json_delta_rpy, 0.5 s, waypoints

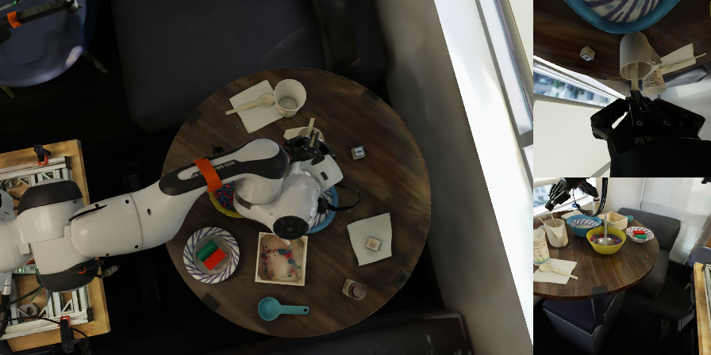R 813 114 165, 35 65 -67, -88 48 0, 9. Camera 644 -132 1347, 2 14 -99, 98 -19 0

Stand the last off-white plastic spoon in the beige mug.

{"arm": {"position": {"x": -0.5, "y": -1.3, "z": -8.5}, "grip": 0.00}}
